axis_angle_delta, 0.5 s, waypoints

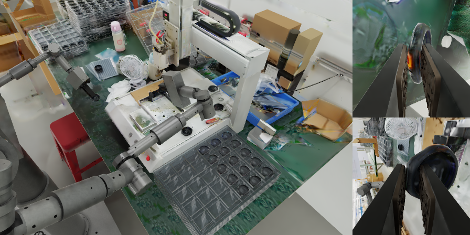R 626 9 287, -2 89 -46, 7 -46 -88, 11. L 386 396 79, 28 -65 -70, 26 -65 71, 10. Camera 176 -721 1007, 40 55 -74, 81 -59 0

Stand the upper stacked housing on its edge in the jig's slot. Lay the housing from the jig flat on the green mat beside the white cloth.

right position: 0.0 0.9 -0.5; rotation: 0.44 0.56 -0.70 2.2; gripper: 0.7
left position: -0.2 0.2 -1.1; rotation: -0.77 0.64 0.01 0.6; gripper: 0.5
